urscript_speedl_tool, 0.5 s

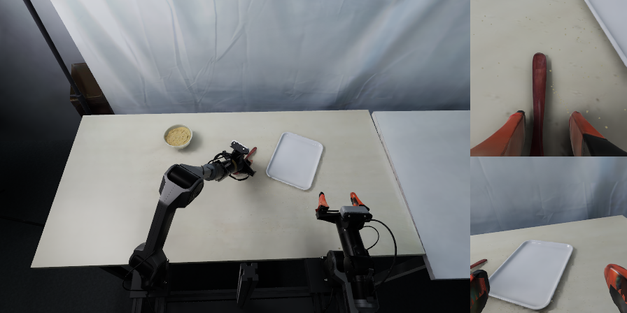R 336 809 372, -1 15 99, 100 9 -1, 100. L 58 1002 633, 49 62 61, 78 0 -62, 33. Camera 1021, 1 84 54, 100 -1 0

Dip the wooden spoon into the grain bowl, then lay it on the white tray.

speedl(in_tool([0.000, 0.000, 0.000, 0.00, 0.00, 0.00]), a=5) # right
rq_move(0) # right
speedl(in_tool([0.000, -0.001, 0.022, 0.00, 0.00, 0.00]), a=5) # left
rq_move(173) # left
